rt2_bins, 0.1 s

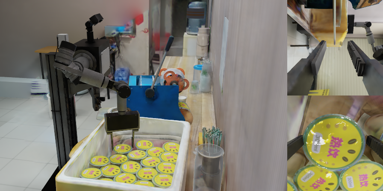R 289 -555 155, -1 0 -100, 94 35 -1, 92. L 57 -70 170, 44 -90 1, -1 1 100, 32. Camera 519 -1777 870, -10 93 -34, 99 10 0

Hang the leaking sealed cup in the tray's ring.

0 130 124 128 128 128 128 2 128 128 128 128 128 128 171
